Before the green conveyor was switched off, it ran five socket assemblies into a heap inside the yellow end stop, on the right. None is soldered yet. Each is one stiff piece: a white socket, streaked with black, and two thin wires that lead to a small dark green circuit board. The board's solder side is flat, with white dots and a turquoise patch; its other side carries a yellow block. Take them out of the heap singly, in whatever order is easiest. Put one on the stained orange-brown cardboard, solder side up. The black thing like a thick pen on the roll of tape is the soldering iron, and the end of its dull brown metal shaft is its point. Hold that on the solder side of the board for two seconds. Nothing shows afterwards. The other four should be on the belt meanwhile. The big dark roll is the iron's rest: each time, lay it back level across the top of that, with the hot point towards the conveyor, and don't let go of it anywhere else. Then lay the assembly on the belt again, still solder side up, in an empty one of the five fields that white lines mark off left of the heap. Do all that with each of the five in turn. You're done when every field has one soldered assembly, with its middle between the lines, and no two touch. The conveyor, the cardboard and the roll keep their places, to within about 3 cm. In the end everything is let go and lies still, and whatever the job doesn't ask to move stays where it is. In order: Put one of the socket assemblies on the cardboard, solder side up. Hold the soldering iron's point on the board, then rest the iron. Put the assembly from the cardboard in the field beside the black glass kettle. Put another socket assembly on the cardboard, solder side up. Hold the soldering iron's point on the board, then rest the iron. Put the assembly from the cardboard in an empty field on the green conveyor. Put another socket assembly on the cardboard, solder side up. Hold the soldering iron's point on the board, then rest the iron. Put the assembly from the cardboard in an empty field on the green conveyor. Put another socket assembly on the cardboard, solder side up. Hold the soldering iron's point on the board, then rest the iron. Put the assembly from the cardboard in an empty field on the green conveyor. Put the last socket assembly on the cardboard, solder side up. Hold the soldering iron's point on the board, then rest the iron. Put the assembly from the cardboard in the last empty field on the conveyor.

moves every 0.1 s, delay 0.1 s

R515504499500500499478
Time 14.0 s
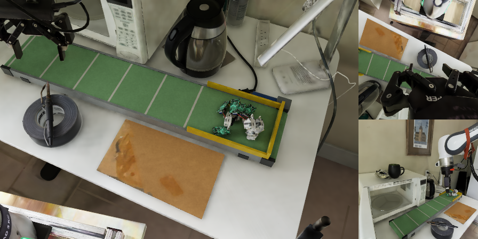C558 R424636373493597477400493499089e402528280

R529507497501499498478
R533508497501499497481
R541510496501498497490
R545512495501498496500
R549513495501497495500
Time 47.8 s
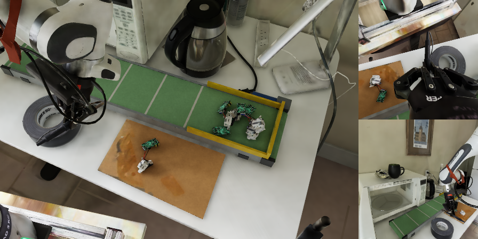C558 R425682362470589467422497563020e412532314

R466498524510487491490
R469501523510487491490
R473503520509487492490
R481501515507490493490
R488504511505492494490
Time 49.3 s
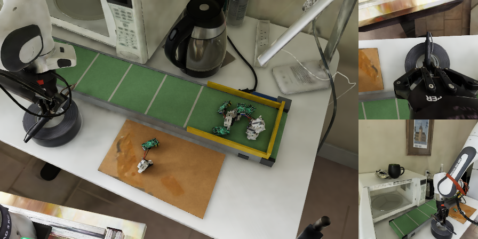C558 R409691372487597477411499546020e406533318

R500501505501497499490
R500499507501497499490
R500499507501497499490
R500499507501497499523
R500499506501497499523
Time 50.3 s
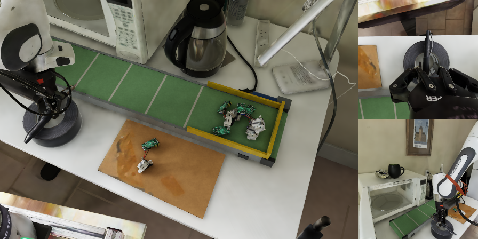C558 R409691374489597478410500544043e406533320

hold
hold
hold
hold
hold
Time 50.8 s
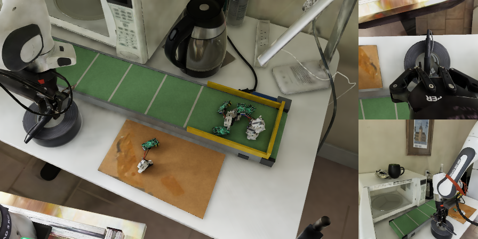C558 R409691374489597478410500544043e406533318

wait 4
R506486499
R512473498
R525470492500501499524
R536470486500502499524
R542475480501503499521
R544484474501503499512
R543490471500503499500
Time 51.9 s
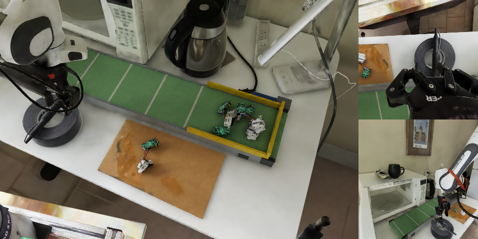C558 R422685372490597480412500547067e408531312

R540494471500502499500
R540496472501502499500
R540497473501502498500
R540498475502503498500
R541498476503503498500
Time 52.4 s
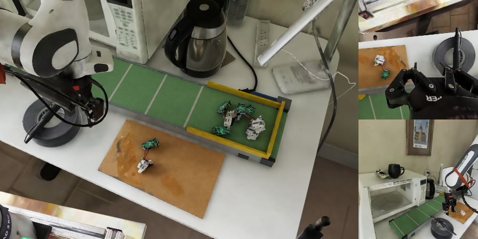C558 R438685362490597479414502551066e412530308

R541499476503503498500
R541499477503502498500
R541499477503502498500
R541500477503502498500
R541501478503503498500
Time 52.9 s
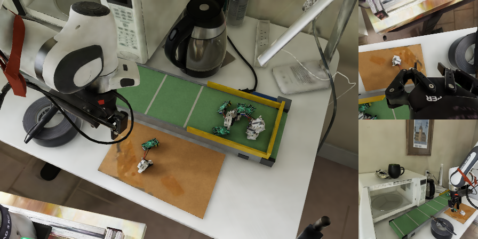C558 R454685354491598482417503555066e415530306

R542502478502503497500
R540503480502502497500
R537504483501501498500
R532503487501501498500
R524503492
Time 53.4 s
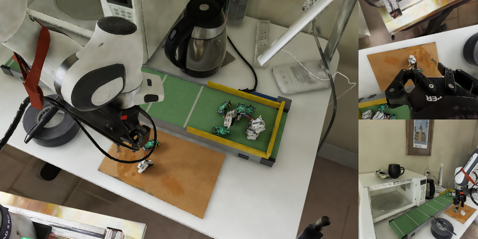C558 R467685346492598485419503559066e418531305

R520503494
R517502495
R517502495500500499500
R516501495
R516501495501500498500
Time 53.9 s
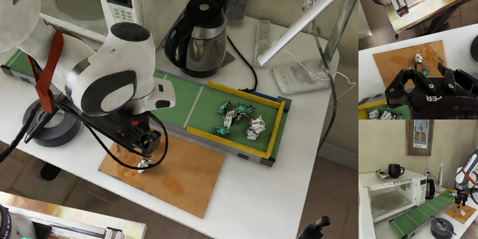C558 R473686344493599485420504560066e420531306

R515501496
R514501496
R513501496501500499500
R510501497
R508501498
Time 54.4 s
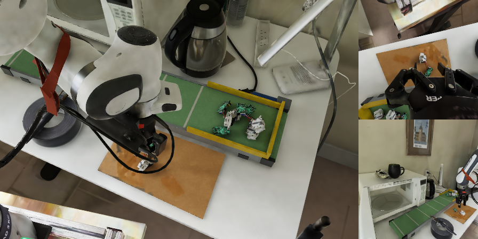C558 R476686343494599485421504561066e421532307

R506501500
R505501501
R504501501
R504500501
R503500500
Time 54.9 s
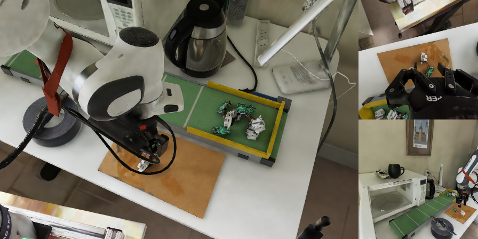C558 R477686342494599485420504560066e422532307

R502500501
hold
R499500502
R498500502
R498500502
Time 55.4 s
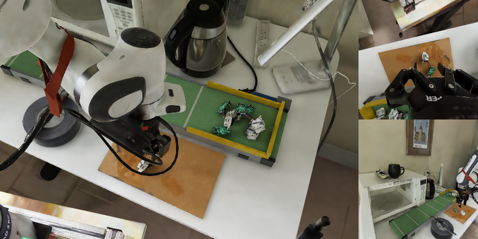C558 R478686342494599486420504560066e422532307

hold
hold
hold
hold
hold
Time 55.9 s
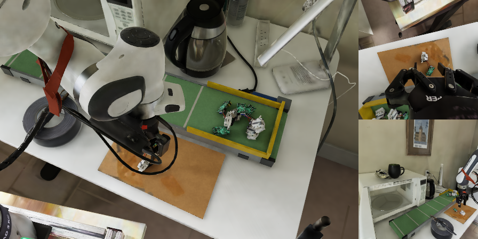C558 R477686343494599486420504560066e422532308

R500515498499500500485
R500530496499500500485
R500530496499500500488
R499533495
R499533497
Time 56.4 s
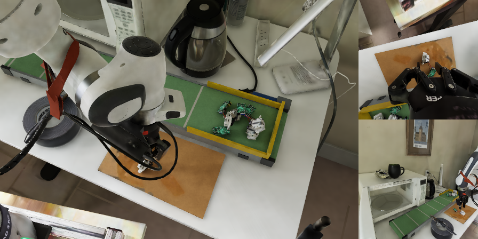C558 R478693341494599486421504561051e425535313

R499530499
R500527499
R500518497
R499511494
R499504496501500501460
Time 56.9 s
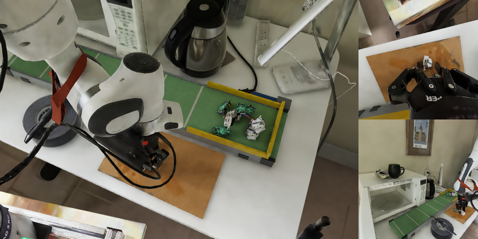C558 R477702340495599484421505561051e429539321

R499501498501500501460
R498499500501500501460
R498499501501500500461
R498499501501500500468
R497499501501500500468
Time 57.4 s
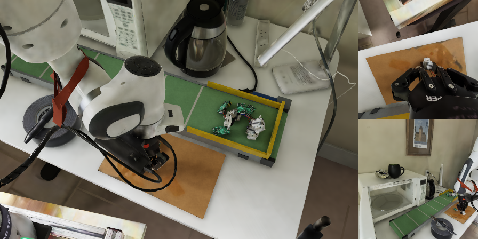C558 R477702339494599484421505561032e430540322

R497499501501500500468
R497499501
R497499501
R497499501
R497499501
R495482499
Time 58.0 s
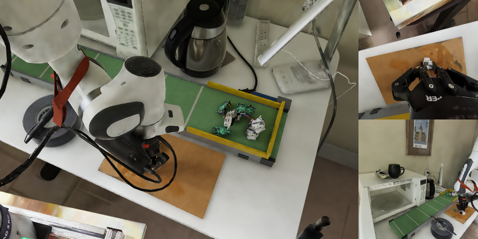C558 R477702339494599485421505561032e429539320

R494465497
R500454514502501502490
R505448531503504504490
R509456543503505505490
R513468547502506505490
R513480547501506505490
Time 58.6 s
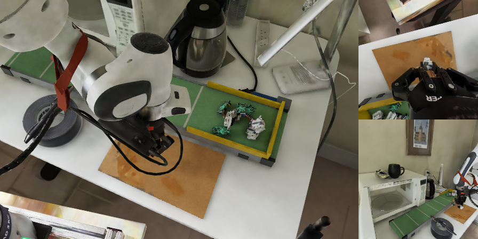C558 R482688349492599490422501563032e425535315

R508491533499504504490
R509496532498504504490
R511498534498504505490
R514497541498505505490
R511498532498504504490
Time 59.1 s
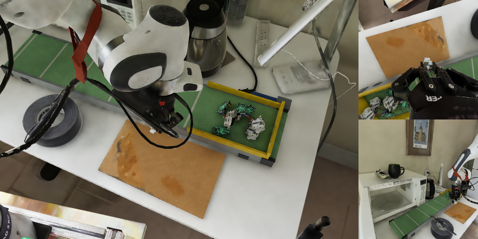C558 R486685363489599492425497566032e426537318

R512500534498505504490
R512502535499505505490
R513502537499505505490
R512503532499504504490
R510508525498504504490
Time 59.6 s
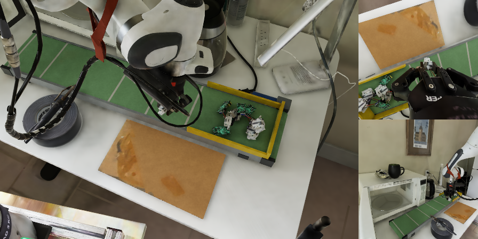C558 R491684376486599494427493568032e429541325

R507512518498504504490
R505514514498504504490
R504513512498503504490
R503511510498503503490
R501509507498502503490
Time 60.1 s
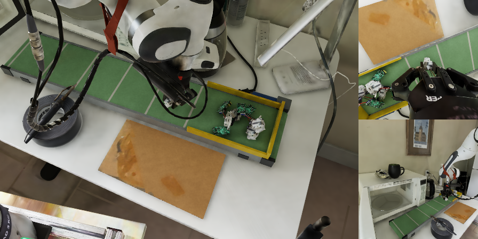C558 R494688382485599495429492570032e433546331

R500509504498502503490
R499509502498502503490
R498509501498502503490
R498508500499502503490
R498505500499502502490
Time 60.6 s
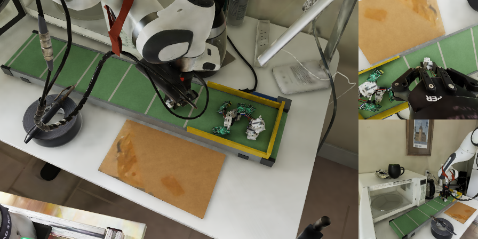C558 R494692383484598494429492570032e434548333

R499503501
R499501501
hold
R499500501499501502521
R499500501499501502521
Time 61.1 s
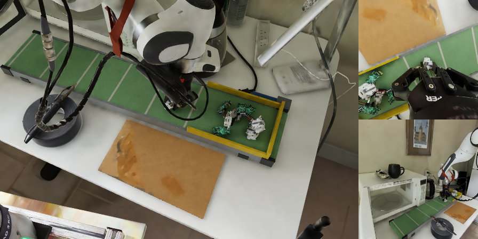C558 R494692383483598494429492570032e435549333

R499500500499501502521
R498500500499501502514
R498500499499501501505
hold
hold
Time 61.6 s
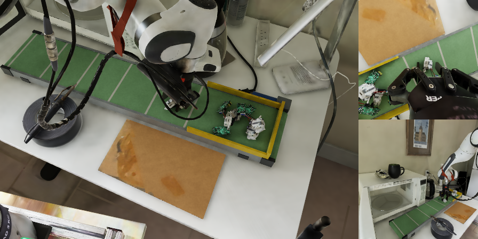C558 R494692383482598494430492571053e435549333

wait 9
R507485499
R514470498500498500500
R527464494499491501500
R536462488499484501500
R534470487499483501500
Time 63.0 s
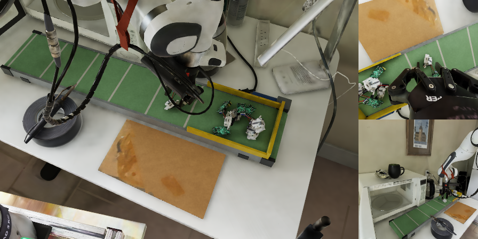C558 R499685383481598492427491568052e436549332

R538479485499481502514
R540485484498478502514
R537491487498480502511
R541494487498479502500
R544496487497477502500
